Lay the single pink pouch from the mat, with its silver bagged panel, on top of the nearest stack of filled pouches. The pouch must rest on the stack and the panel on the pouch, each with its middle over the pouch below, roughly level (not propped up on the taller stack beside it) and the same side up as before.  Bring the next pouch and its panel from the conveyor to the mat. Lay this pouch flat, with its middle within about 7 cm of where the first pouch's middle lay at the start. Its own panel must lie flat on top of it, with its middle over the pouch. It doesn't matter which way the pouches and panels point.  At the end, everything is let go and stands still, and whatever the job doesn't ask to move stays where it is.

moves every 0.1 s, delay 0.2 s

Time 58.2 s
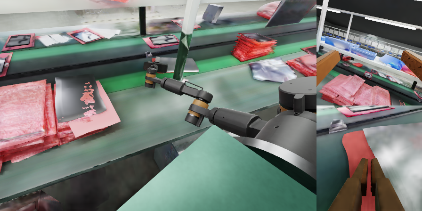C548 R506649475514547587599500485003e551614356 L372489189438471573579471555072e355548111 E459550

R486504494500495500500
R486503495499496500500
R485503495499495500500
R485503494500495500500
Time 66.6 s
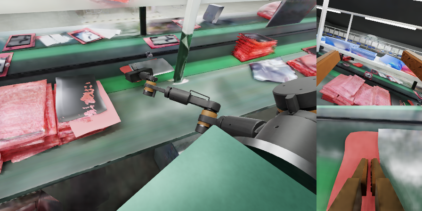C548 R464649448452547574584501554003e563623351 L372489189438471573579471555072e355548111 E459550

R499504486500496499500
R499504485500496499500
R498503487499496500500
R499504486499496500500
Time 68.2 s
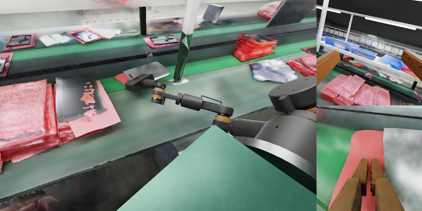C548 R463649426436547561569500572003e578626348 L372489189438471573579471555072e355548111 E459550

R499504485499495500500
R500503486500496499500
R500503486500496499500
R500504485499495500500
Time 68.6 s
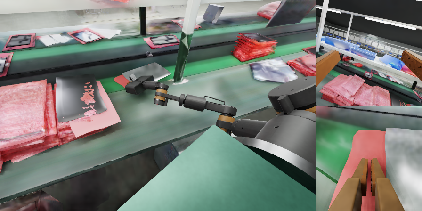C548 R462649421433547557565500576003e582626348 L372489189438471573579471555072e355548111 E459550

R501504487499496500500
R501503486500497499500
R501503485500496499500
R500504486500496500500
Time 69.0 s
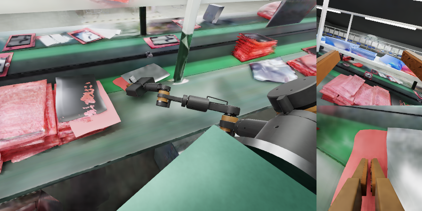C548 R462649416429547553560500580003e585626348 L372489189438471573579471555072e355548111 E459550

R501503487
R502503485
R501504486
R501504486
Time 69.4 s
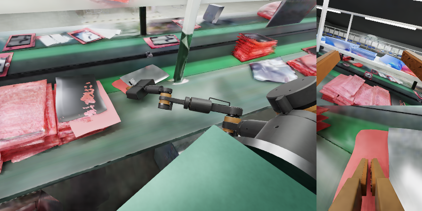C548 R463649410428547551557499582003e587626347 L372489189438471573579471555072e355548111 E459550

R501503485
R501503486
R502503486
R502503485
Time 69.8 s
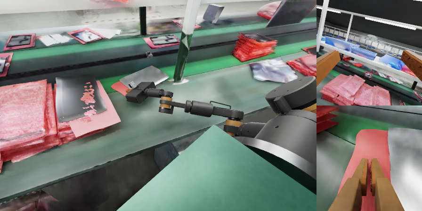C548 R463649405428547551557499582003e589628344 L372489189438471573579471555072e355548111 E459550

R502504486
R502503486
R503503485
R503503486
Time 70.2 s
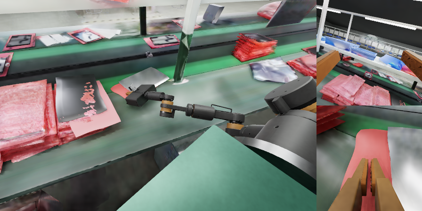C548 R464649399428547551557499582003e590630341 L372489189438471573579471555072e355548111 E459550

R503504488
R502503488
R502503489
R502503490
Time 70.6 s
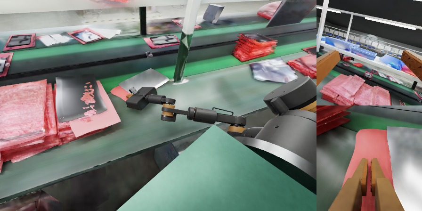C548 R465649395428547551557499582003e591631338 L372489189438471573579471555072e355548111 E459550

R503503491
R503503492
R502504493
R502503493
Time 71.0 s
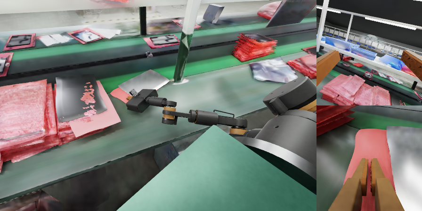C548 R466649391428547551557500582003e593632336 L372489189438471573579471555072e355548111 E459550

R502503493
R502503494
R502503495
R501503495
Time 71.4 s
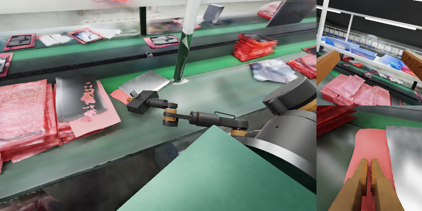C548 R467649389428547551557499582003e593633335 L372489189438471573579471555072e355548111 E459550

R501503495
R502503496
R502503496
R501503496
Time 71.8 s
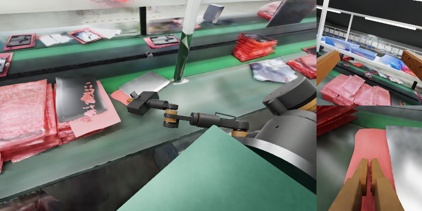C548 R467650388427547551557499582003e594633334 L372489189438471573579471555072e355548111 E459550

R501503496
R501503497
R501503497
R501503497
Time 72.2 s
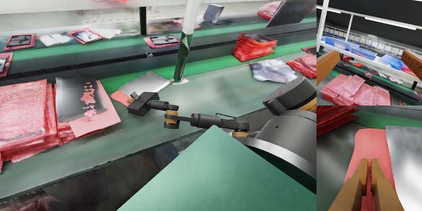C548 R468650387428547551557499582003e594634333 L372489189438471573579471555072e355548111 E459550

R501503496
R501503496
R501503497
R501503497
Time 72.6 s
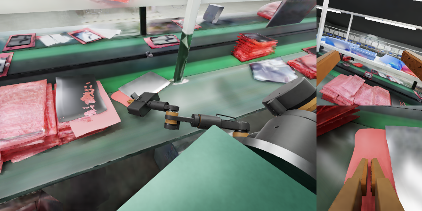C548 R468650386428547551557499582003e595634333 L372489189438471573579471555072e355548111 E459550

R502503496
R501503497
R501503498
R501503499
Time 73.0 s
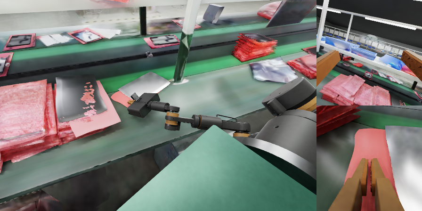C548 R468650385427547551557499582003e595634332 L372489189438471573579471555072e355548111 E459550

R500503499
R500503499
R500503499
R500503499
R501503499
R501503499
R505503495
R509503491
R510503490
R510503490
R511503489
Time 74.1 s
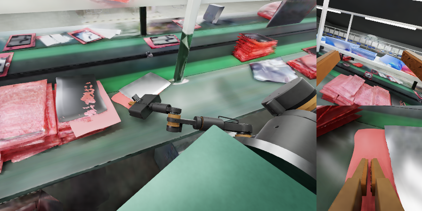C548 R471649382427547550557500582003e598634330 L372489189438471573579471555072e355548111 E459550

R511504490
R510503490
R511503490
R511504490
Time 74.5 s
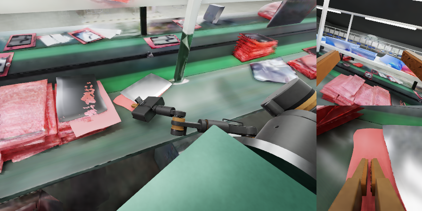C548 R475649378427547550557500582003e602634327 L372489189438471573579471555072e355548111 E459550

R511504490
R511503490
R511504490
R512504490
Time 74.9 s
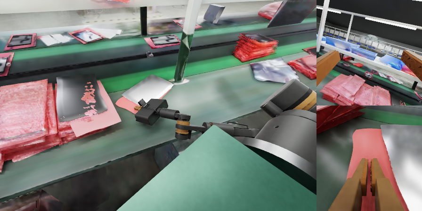C548 R479649374427546550557500582003e606634324 L372489189438471573579471555072e355548111 E459550

R512503491
R511503491
R511503491
R513504491
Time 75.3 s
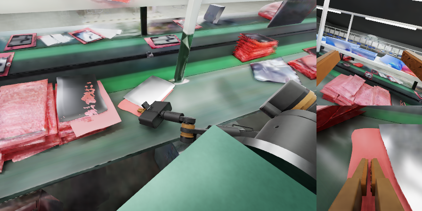C548 R483649371427547550557500582003e611633320 L372489189438471573579471555072e355548111 E459550

R512504491
R512503492
R513504491
R512503492
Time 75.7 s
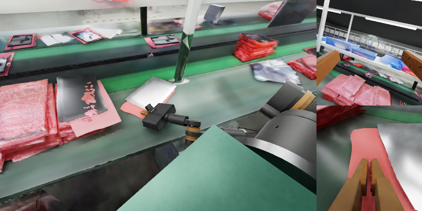C548 R488649367427546550557500582003e616632317 L372489189438471573579471555072e355548111 E459550

R513504492
R514503492
R513504493
R513503494
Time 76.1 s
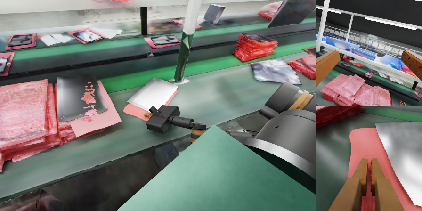C548 R493649364427546550557500582003e621630313 L372489189438471573579471555072e355548111 E459550

R514503494
R514504494
R508504496
R503503498
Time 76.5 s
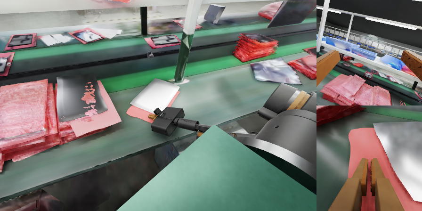C548 R498649362427546550557500582003e625628311 L372489189438471573579471555072e355548111 E459550

R502492499
R502482499
R502476499500500500520
R504472500500500500520
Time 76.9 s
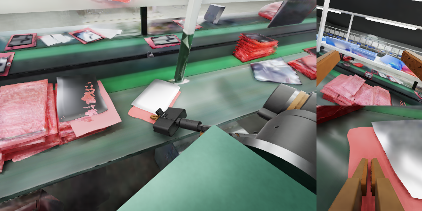C548 R499647361428548550557500582003e627627312 L372489189438471573579471555072e355548111 E459550

R506471500500500500537
R506470500500500500526
R506470500500500500540
R506470500500500500529
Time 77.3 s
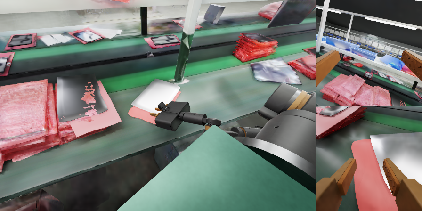C548 R501635361429549550558500582043e627625317 L372489189438471573579471555072e355548111 E459550

R503483499500500500518
R500495499500500500506
hold
hold
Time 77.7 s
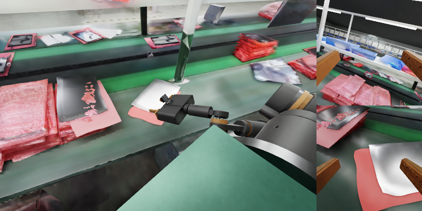C548 R503628361429549550558500582072e626624321 L372489189438471573579471555072e355548111 E459550

hold
hold
hold
hold
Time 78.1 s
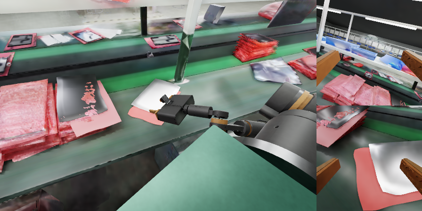C548 R503628361429549550558500582072e626624321 L372489189438471573579471555072e355548111 E459550

hold
hold
hold
hold
